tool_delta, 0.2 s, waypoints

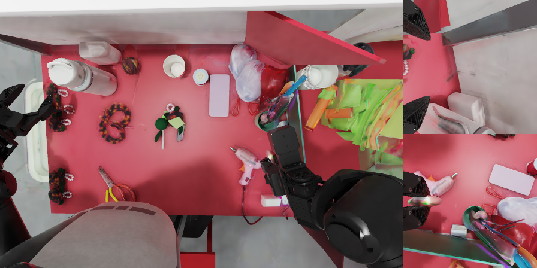R 165 660 -134, -2 99 10, 95 -1 32, 10. L -537 723 76, 21 58 78, 97 0 -26, 92. Camera 848, -4 99 -10, 100 4 0

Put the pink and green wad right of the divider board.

R472523494499501503490
